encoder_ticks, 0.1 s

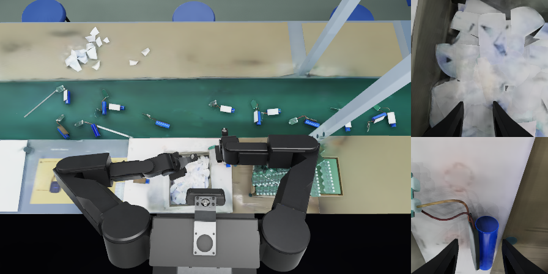R joints -56 25 93 -111 -87 -81 67, 303 -86 35, -15 -2 -99, 13 -99 0, 45. L joints 46 -47 -88 127 50 11 -65, 252 103 70, 10 -32 -94, -94 -34 1, 30. Camera 53 -1 1164, 30 1 -95, 3 -100 0
1406,2328,3112,784,1063,1125,2810,45,2568,1516,1051,3487,2613,2168,1313,30

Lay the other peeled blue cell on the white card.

1369,2332,3110,748,1060,1101,2836,46,2586,1510,1072,3519,2636,2173,1285,32
